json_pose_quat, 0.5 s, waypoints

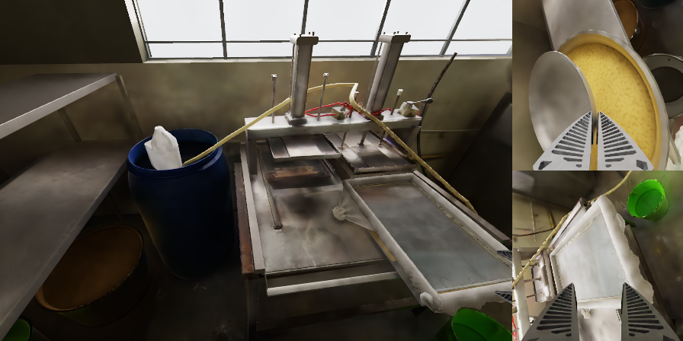R 292 -544 242, 67 -21 -72, -69 20 -70, 80. L 63 751 265, 23 63 -74, -25 -70 -67, 7. Base. Camera 54 25 712, 81 0 -59, 0 -100 0
{"right": {"position": [0.292, -0.544, 0.242], "rotation": [0.221, -0.553, 0.744, -0.305], "gripper": 0.080}, "left": {"position": [0.063, 0.751, 0.265], "rotation": [0.353, -0.919, 0.163, -0.064], "gripper": 0.007}, "base": [0.000, 0.000, 0.000]}

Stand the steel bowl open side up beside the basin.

{"right": {"rotation": [0.221, -0.553, 0.743, -0.305]}, "left": {"position": [0.297, 0.674, 0.254], "rotation": [0.326, -0.829, 0.430, -0.149], "gripper": 0.000}}
